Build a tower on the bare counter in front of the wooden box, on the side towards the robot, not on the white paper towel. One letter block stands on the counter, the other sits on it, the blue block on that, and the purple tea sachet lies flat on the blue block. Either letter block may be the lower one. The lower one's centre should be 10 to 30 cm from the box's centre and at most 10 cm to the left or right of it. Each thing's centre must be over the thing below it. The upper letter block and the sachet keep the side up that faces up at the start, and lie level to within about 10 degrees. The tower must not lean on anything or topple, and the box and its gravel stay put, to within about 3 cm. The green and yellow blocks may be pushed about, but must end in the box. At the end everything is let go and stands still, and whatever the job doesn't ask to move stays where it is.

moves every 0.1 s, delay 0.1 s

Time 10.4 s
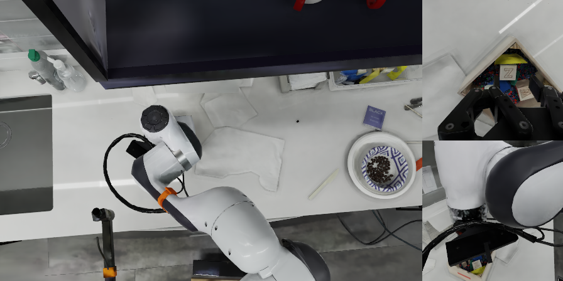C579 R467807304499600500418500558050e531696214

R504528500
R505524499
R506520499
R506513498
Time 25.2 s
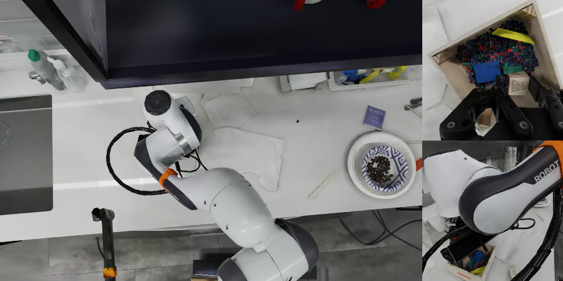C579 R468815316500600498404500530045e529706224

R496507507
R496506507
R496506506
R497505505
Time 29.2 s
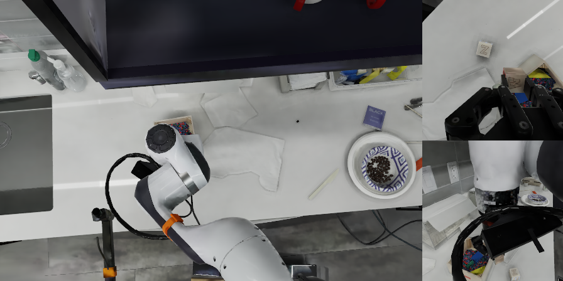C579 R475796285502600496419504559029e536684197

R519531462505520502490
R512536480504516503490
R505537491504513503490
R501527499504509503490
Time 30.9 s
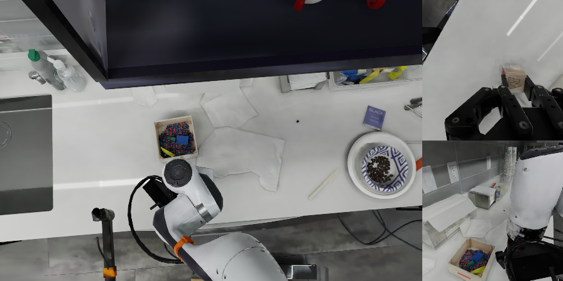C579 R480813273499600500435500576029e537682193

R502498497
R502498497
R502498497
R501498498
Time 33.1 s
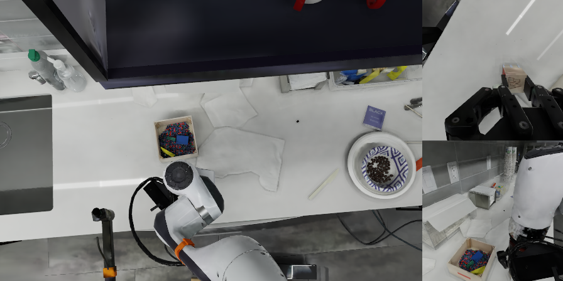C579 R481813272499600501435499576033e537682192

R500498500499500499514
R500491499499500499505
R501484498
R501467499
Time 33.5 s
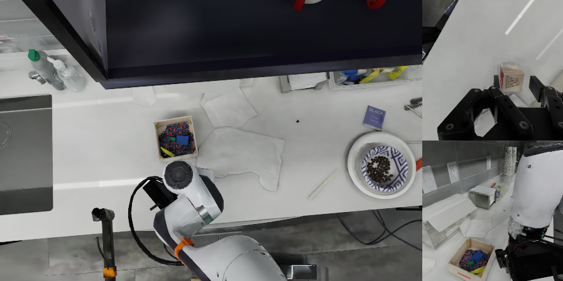C579 R480812273499600501435498576051e538681191

R501452499
R499448510499509500500
R496451520498518501500
R495469531498526501500
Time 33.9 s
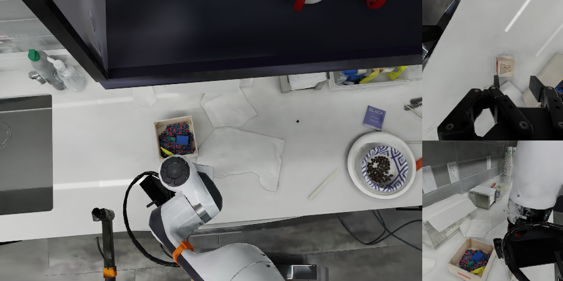C579 R480800276501600503438498579051e539680187

R494487539497531502500
R493502545496533502500
R492511549496534501500
R490517553496534501500
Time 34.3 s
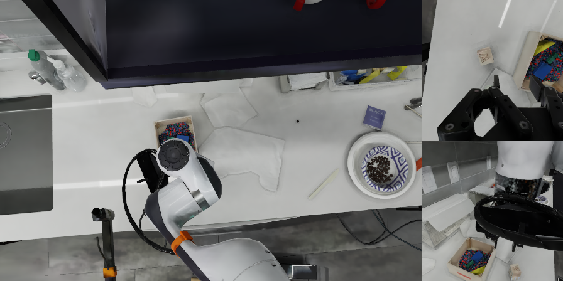C579 R480791286499600504465496594051e539681190

R490519555496534500500
R489525553496529500500
R489530550496525499500
R490532541497518499500
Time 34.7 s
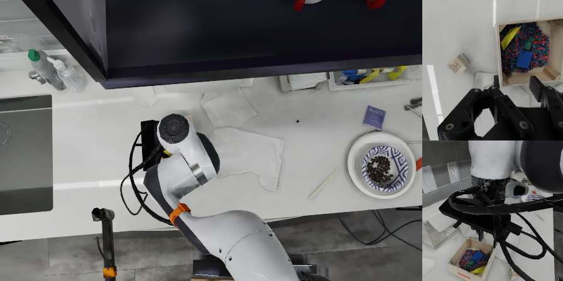C579 R479794300499600503497497600051e536686201

R491532532497512499500
R493525520497507499500
R495517512497503499500
R497510507
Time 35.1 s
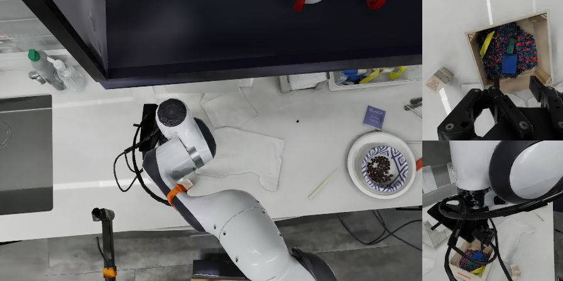C579 R477801309499600502510498599051e533692210

R499506503
R500506502
R500507501
R500508501
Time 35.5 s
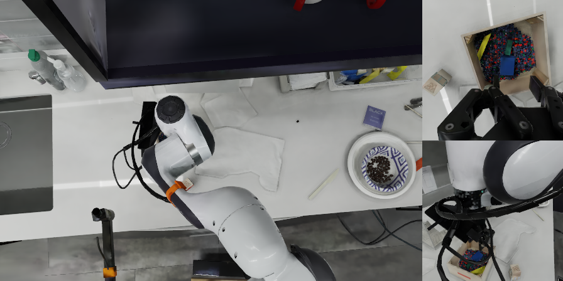C579 R476801310499600501511499599051e533694212

R500507501
R500504501
hold
hold
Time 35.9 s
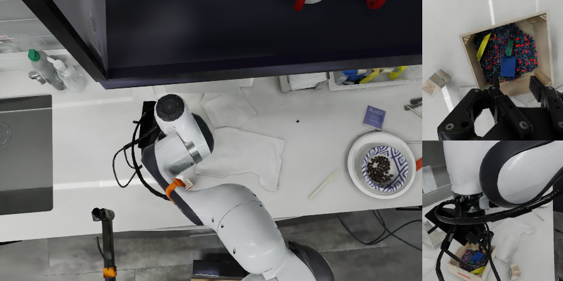C579 R476803310500600500511500599051e532695213

R500498500
R500498499
hold
hold
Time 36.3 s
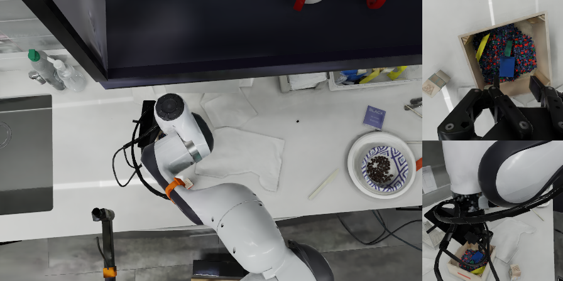C579 R476803310500600500511500599051e532695214

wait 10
R499506499
R498513499
R496521499
R494527501
R493531504
R493533507
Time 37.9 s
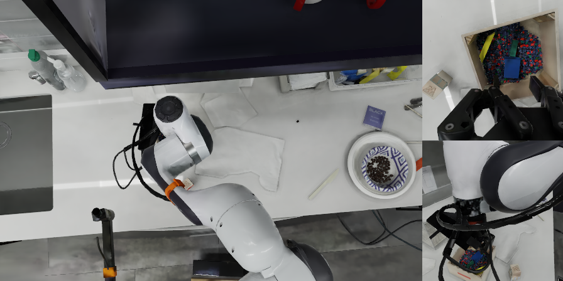C579 R476806308501600498510501599051e532696214

R494533508
R495531508
R495528507502501502500
R496525506502501502500
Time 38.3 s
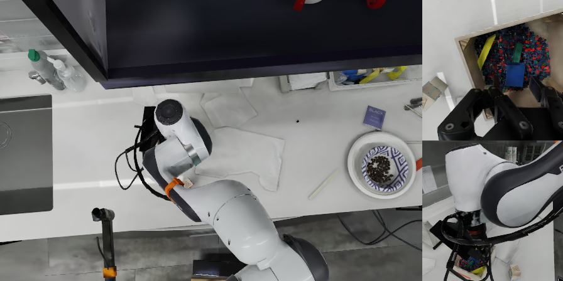C579 R476814308501600498510502599051e531698217

R496518506503501502500
R496512505
R496508505
R496506505
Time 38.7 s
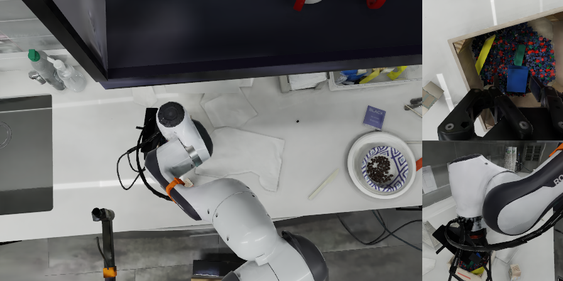C579 R476818308501600499511501599051e530699218

R496506505
R496506505
R497505504
R498505503
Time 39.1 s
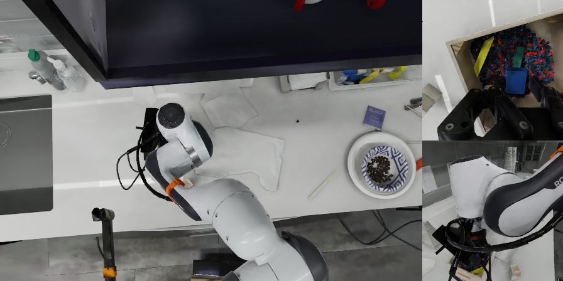C579 R475818309500600500511500599051e530699218

R499503502
R499502502
hold
hold
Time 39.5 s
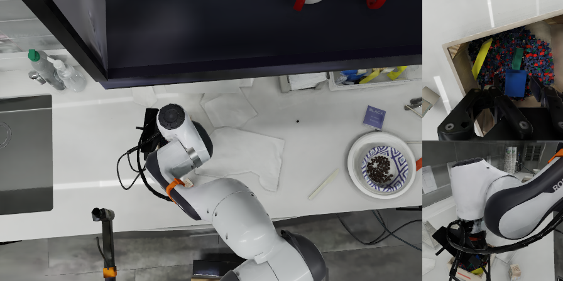C579 R475819310500600501511499599051e530700218

hold
R499499501499500500460
R499499501499500500460
R499499501499500500460
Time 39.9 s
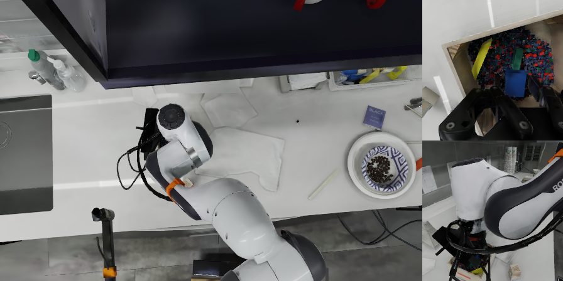C579 R475819310499600501511499599042e530700218

R500499500499500499463
R500500500499500499472
R500500499499500499473
R501500499499500499473
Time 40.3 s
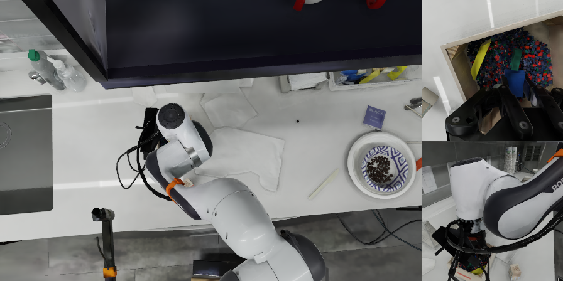C579 R475819310499600501511499599028e530700218

hold
hold
hold
hold
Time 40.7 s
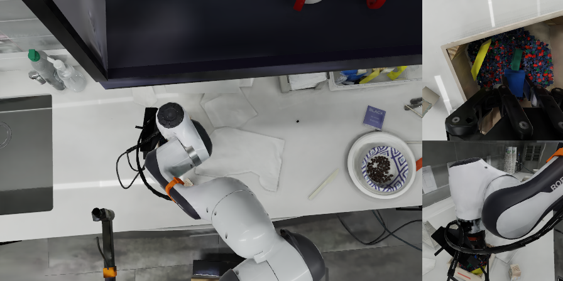C579 R475819310500600500511500599028e530700219

R500491500
R500482500
R500462500
R501445499
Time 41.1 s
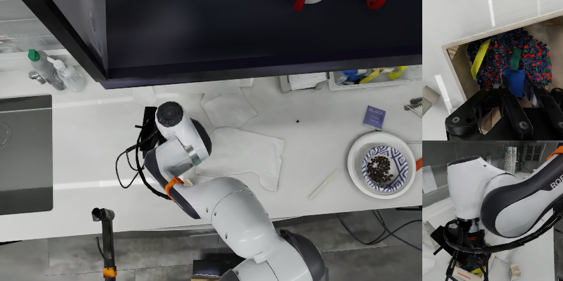C579 R475818310500600500511500599028e530700218

R502432492500497501490
R502426485500495501490
R503440468500487502490
R504456453499479503490
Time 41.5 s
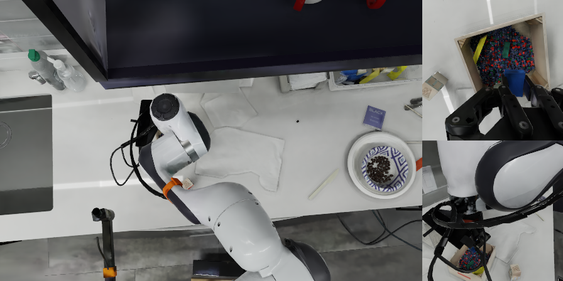C579 R475801311502600501510498599028e531695213

R507478441498473503490
R512492434498471503490
R515499432498470503490
R515501434499470503490
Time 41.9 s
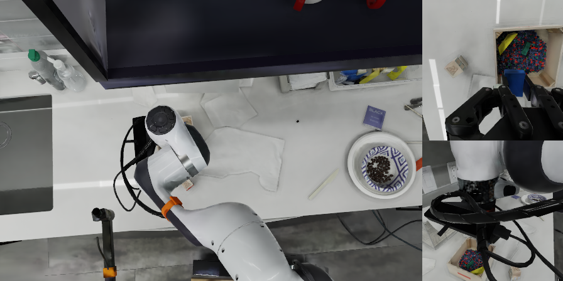C579 R475793299503600500487500599028e534688203

R514501436500470504490
R514501437501470504490
R513509443501470504490
R513516449502470504490
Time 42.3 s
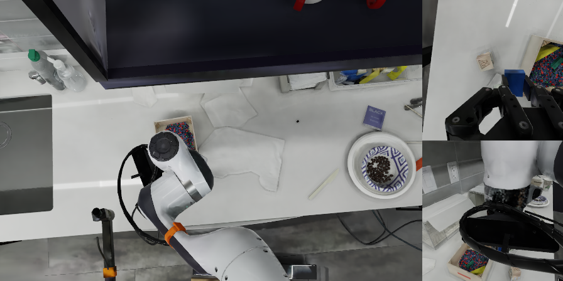C579 R477794283503600498460503591028e537682193

R511528464502475504490
R509537477501479504490
R506532487501486504490
R504524494501491504490
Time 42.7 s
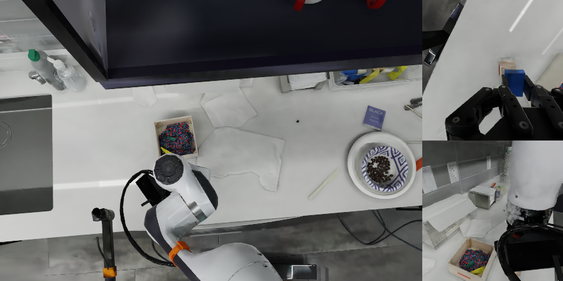C579 R479802273503600499440503580028e538680188

R502516498502494504490
R501512500502496503490
R501507500502496503490
R501504500502497503490
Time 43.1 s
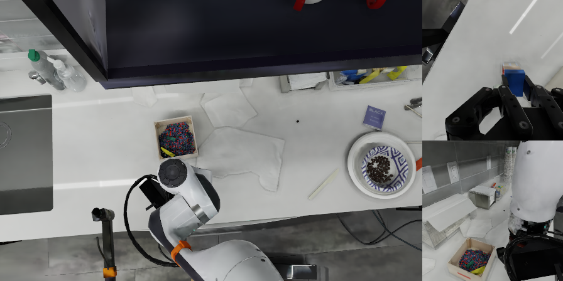C579 R480807272502600499437502578028e537681189

R501502501502497502490
R502502500502497502490
R502502500502497502490
R502502500502497502490
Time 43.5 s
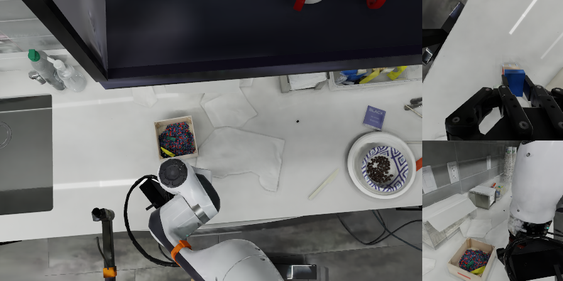C579 R480808272501600499437502578028e537681190

R502501500501497502490
R502500499
R501498499
R501498498
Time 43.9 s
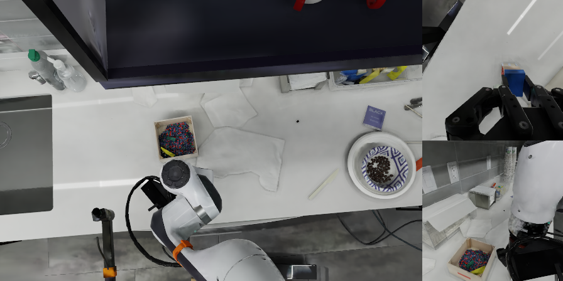C579 R480809272500600500435500576028e538681190

R500498497
R500498497
R500498497
R500498498
